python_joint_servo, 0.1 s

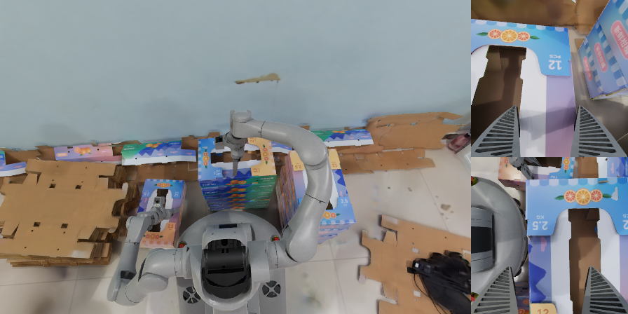R joints 76 -25 -117 -97 62 -57 58, 479 -50 624, -2 9 -100, 100 -2 -2, 119. L joints 75 39 -9 -112 -46 60 0, 410 337 231, 46 -16 -87, -13 -98 12, 94. Camera -142 -30 1746, 50 -2 -86, -7 -100 -1
right.servo_j([1.325, -0.433, -2.051, -1.699, 1.079, -0.993, 1.020])
right.gripper.move(0.119)
left.servo_j([1.302, 0.687, -0.162, -1.960, -0.806, 1.045, -0.004])
left.gripper.move(0.094)

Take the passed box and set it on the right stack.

right.servo_j([1.327, -0.434, -2.046, -1.701, 1.081, -0.991, 1.017])
right.gripper.move(0.120)
left.servo_j([1.305, 0.686, -0.167, -1.964, -0.808, 1.050, -0.001])
left.gripper.move(0.088)
